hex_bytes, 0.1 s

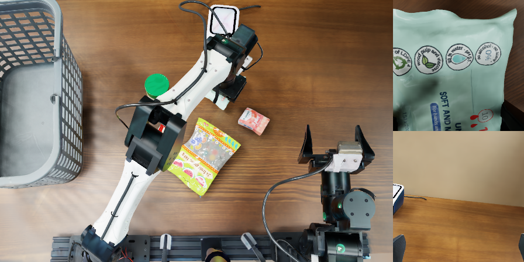R 297 704 219, 7 -1 100, 98 -17 -7, 101. L 68 872 399, 3 99 12, 81 4 -58, 65. Camera 904, -1 95 30, 100 1 0

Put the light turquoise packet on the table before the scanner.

8008008008008008000008057FA7F87F57FF800673
